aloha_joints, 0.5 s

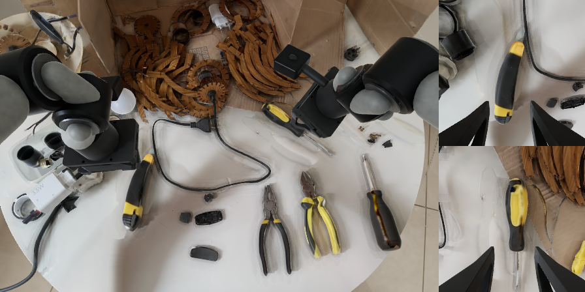R joints -63 14 -69 -56 47 45 -26, 565 -65 77, 22 27 -94, 79 -62 1, 38. L joints -74 29 -91 -49 122 57 10, 465 242 95, 0 -12 -99, 4 -99 12, 39. Camera 280 79 603, 39 1 -92, 1 -100 -1
[-1.298, 0.508, -1.591, -0.861, 2.127, 0.998, 0.170, 0.43, -1.101, 0.253, -1.210, -0.969, 0.816, 0.779, -0.445, 0.43]

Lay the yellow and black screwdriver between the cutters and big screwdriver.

[-1.298, 0.508, -1.591, -0.861, 2.127, 0.998, 0.170, 0.44, -1.058, 0.180, -1.183, -0.850, 0.735, 0.739, -0.494, 0.43]
